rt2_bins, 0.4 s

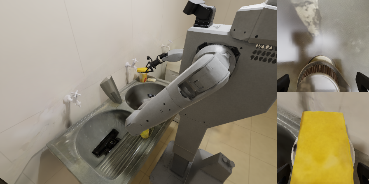R 614 -361 137, 65 43 -63, 56 -83 0, 89. L 431 -156 -131, 38 -38 -84, -70 -71 0, 89. Camera -57 712 753, 48 -66 -58, -81 -58 0

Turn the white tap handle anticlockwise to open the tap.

0 114 123 147 126 126 128 1 124 128 146 127 128 128 2
